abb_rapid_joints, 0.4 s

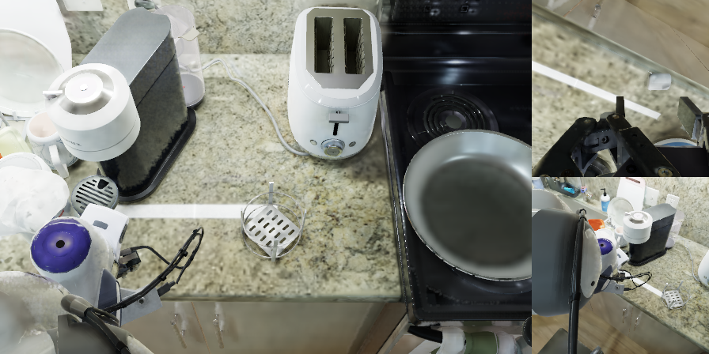R joints 37 20 -10 -140 24 175 -21, 495 215 85, 22 9 -97, -41 91 -1, 54. Camera 138 -52 1047, 50 -2 -87, -3 -100 0
MoveAbsJ [37.4,20.5,-9.8,-139.8,24.4,174.8,-21.2], vmax, fine, tool0;
g_MoveTo 54.0;

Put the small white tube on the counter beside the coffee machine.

MoveAbsJ [40.1,22.0,-11.3,-137.5,23.1,171.8,-18.8], vmax, fine, tool0;
g_MoveTo 55.0;
